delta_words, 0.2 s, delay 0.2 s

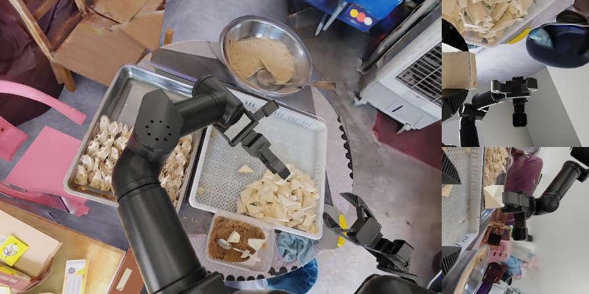R 533 705 160, -75 1 66, 63 -29 72, 74. L 381 712 238, 77 24 -60, -6 -90 -43, 44. Camera 913, 24 89 38, 96 -26 0

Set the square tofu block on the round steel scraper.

R left 39 down 7 away 13 tipaway 2 ccw 6 tipright 1 close 1 L right 33 near 9 tipnear 8 ccw 3 tipright 7 close 2
